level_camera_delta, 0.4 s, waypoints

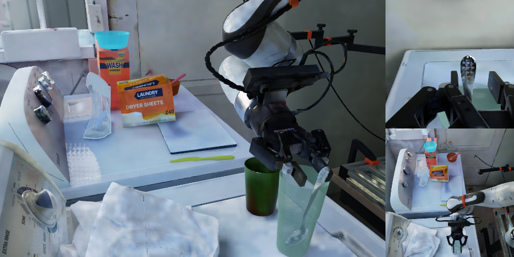R 185 279 471, 28 25 -93, -96 0 -29, 38. Camera 445, 0 39 92, 100 0 0

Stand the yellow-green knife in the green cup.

R477462573506494509499
